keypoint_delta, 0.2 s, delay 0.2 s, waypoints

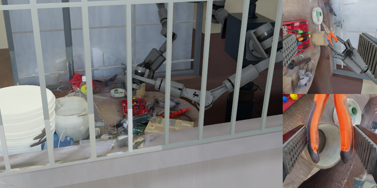R -8 741 2011, -59 80 5, -66 -52 54, 54. L -77 645 1660, -16 33 93, -2 -94 33, 70. Camera 871, 0 39 92, 100 0 0

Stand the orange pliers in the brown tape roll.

R489490497470476542522514487 L500500501500497501501505498
